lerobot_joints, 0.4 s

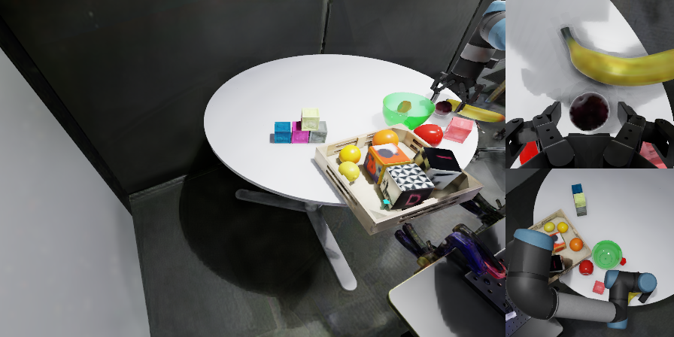R joints -226 -47 89 -124 -85 33, 558 -356 35, -3 17 -98, -99 -17 0, 73. Camera 126 542 548, 66 -23 -71, -41 -91 -8
{"j1.pos": -226.3, "j2.pos": -46.9, "j3.pos": 89.3, "j4.pos": -124.2, "j5.pos": -84.5, "j6.pos": 33.5, "grip.pos": 85}

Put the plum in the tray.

{"j1.pos": -226.0, "j2.pos": -46.2, "j3.pos": 90.0, "j4.pos": -125.5, "j5.pos": -84.4, "j6.pos": 33.6, "grip.pos": 86}
